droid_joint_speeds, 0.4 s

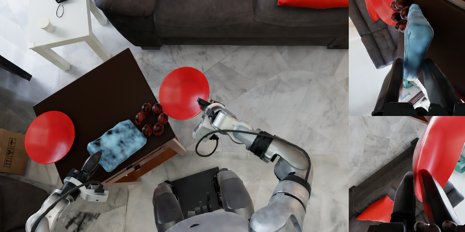R joints -34 -40 44 3 -55 1 50, 352 -117 786, 58 17 -80, 51 69 52, 7. L joints 0 83 -9 6 40 -47 0, 279 220 873, 62 -56 -55, -24 53 -81, 25. Camera 137 -56 1615, 24 4 -97, -30 -95 -12

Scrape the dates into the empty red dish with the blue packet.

[0.00, 0.00, 0.00, 0.00, 0.00, 0.01, 0.01, 1.00, -0.57, -0.38, -0.32, -0.14, -0.06, 0.22, -0.56, 1.00]
